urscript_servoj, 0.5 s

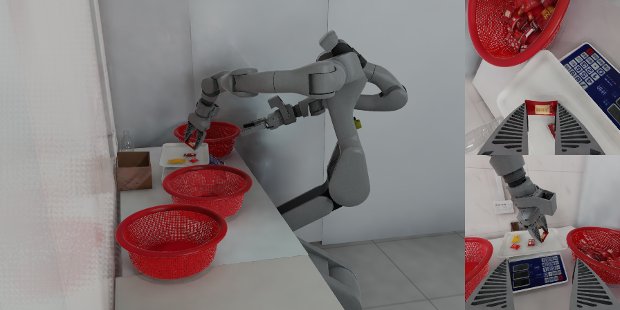R joints -144 4 8 -166 4 -24 8, 350 -246 222, 92 3 -38, 3 -100 -1, 119. L joints -14 -11 100 -62 -11 42 -48, 593 -240 147, 37 -25 -89, -78 43 -45, 54. Camera 100 1841 868, 14 -93 -34, -99 -14 0
servoj([-2.5210, 0.0687, 0.1379, -2.8928, 0.0742, -0.4103, 0.1356]) # right
rq_move(2) # right
servoj([-0.2485, -0.1943, 1.7372, -1.0735, -0.1957, 0.7279, -0.8310]) # left
rq_move(140) # left

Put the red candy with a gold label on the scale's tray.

servoj([-0.2307, -0.2236, 1.7447, -1.0131, -0.1876, 0.6932, -0.8264]) # left
rq_move(150) # left
